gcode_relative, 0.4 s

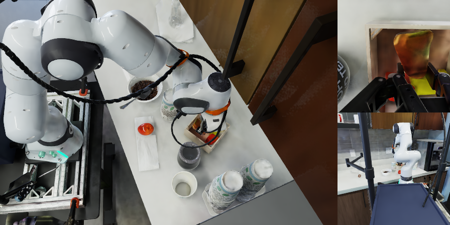R 575 1 50, 0 0 -100, 67 74 0, 36. Camera 396 -418 1049, 3 45 -89, 100 -7 0

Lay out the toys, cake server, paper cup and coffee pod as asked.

G91 G1 X-0.2 Y0.1 Z-0.2 A0.0 B0.0 C0.0 S0.0
